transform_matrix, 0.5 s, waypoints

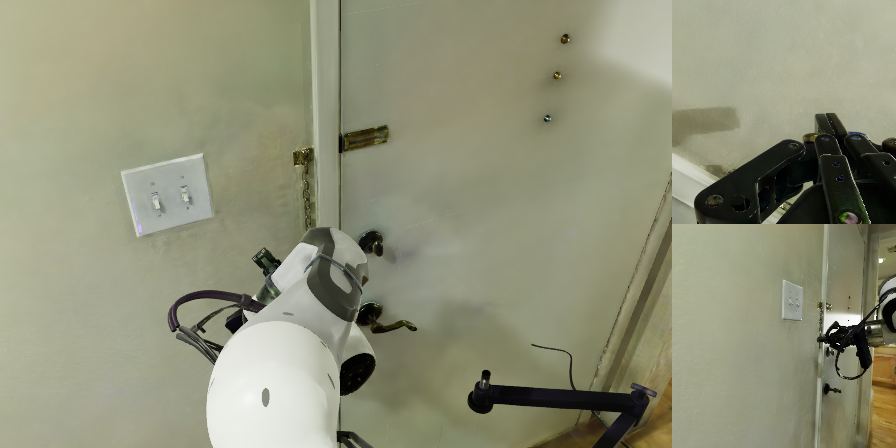R 678 -154 460, 98 11 -18, 11 48 87, 0. Camera -130 -3 1146, 75 -26 -60, -33 -94 0
matrix: -0.186 0.108 0.977 0.678 0.870 0.480 0.113 -0.154 -0.456 0.871 -0.183 0.460; gripper: 0.000

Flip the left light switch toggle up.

matrix: -0.248 0.002 0.969 0.681 0.969 0.005 0.248 -0.031 -0.005 1.000 -0.003 0.532
